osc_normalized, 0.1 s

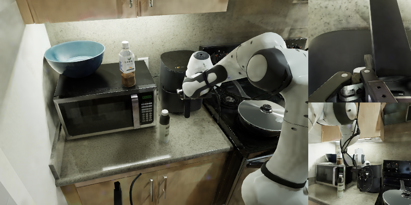R 709 14 81, 34 -3 -94, 10 100 1, 35. Camera -192 411 770, 79 -18 -59, -22 -97 0

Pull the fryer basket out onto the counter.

[-0.056, -0.004, 0.001, 0.000, 0.000, 0.000, 1.00]
